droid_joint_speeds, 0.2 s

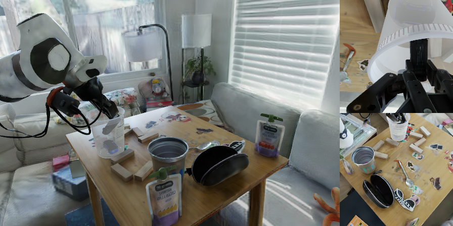R joints 26 -31 -5 -150 -25 146 39, 463 145 111, 50 -1 -87, 2 100 0, 25. Camera 128 -458 398, 64 66 -38, 71 -70 -3

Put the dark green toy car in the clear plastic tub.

[-0.01, 0.01, 0.01, 0.01, 0.02, -0.03, -0.02, 0.55]
